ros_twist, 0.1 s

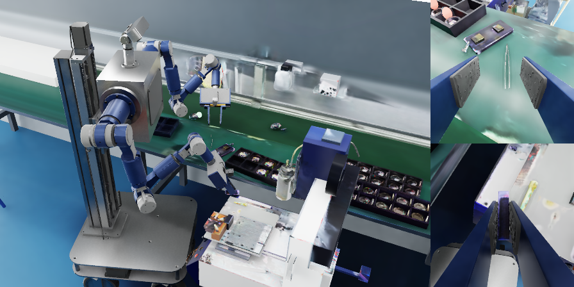R 416 -122 75, 49 7 -87, 15 -99 0, 12. L 297 316 136, 6 -76 -64, -100 -8 0, 50. Camera 496 -1560 1296, -9 82 -56, 99 10 0

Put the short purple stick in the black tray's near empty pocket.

right_twist: {linear: {x: -0.008, y: 0.003, z: 0.030}, angular: {x: 0.00, y: 0.00, z: 0.00}}
right_gripper: {position: 0.000}
left_twist: {linear: {x: 0.000, y: 0.000, z: 0.000}, angular: {x: 0.00, y: 0.00, z: 0.00}}
left_gripper: {position: 0.050}
